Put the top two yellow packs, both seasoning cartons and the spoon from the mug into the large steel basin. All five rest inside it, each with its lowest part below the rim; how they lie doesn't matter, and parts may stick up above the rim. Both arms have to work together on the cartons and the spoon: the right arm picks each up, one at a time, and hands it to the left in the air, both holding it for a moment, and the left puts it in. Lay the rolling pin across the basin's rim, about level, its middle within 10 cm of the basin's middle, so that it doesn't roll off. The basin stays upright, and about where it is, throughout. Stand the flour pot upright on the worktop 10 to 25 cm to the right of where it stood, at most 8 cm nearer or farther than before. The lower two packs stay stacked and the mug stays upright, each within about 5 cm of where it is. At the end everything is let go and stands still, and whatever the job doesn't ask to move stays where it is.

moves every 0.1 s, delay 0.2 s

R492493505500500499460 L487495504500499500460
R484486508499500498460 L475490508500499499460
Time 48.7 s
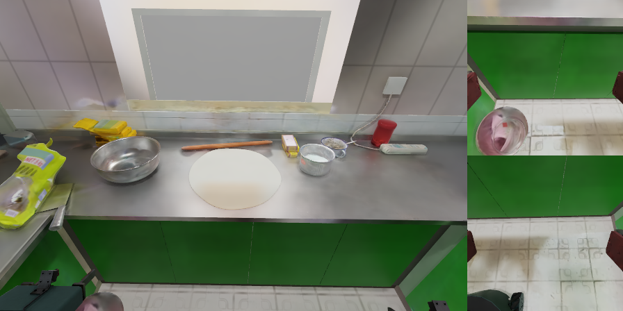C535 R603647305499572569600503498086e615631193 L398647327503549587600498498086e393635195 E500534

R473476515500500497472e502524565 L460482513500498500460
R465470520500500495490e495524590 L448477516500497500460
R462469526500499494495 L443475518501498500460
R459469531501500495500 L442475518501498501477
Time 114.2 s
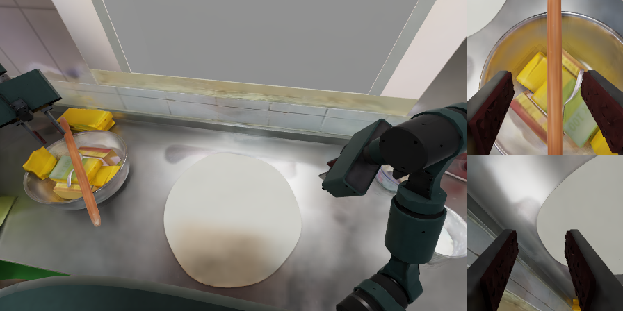C550 R555607329486590542438525426030e566608267 L381602355537588469419514442043e348569311 E510550

hold
hold
hold
hold
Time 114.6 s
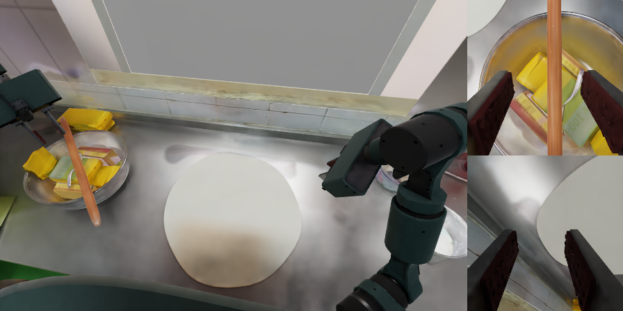C550 R555607329486590542438525426030e566608267 L381602355537588469419514442043e348569311 E510550

hold
hold
hold
hold
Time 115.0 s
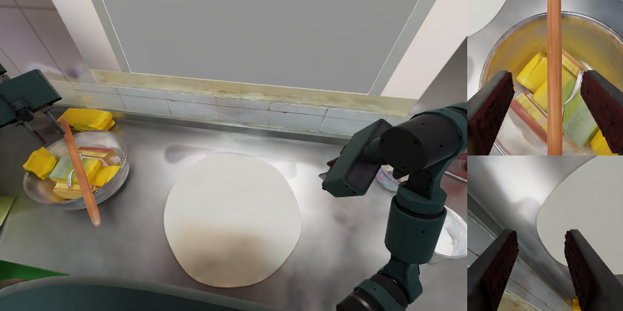C550 R555607329486590542438525426030e566608267 L381602355537588469419514442043e348569311 E510550

done
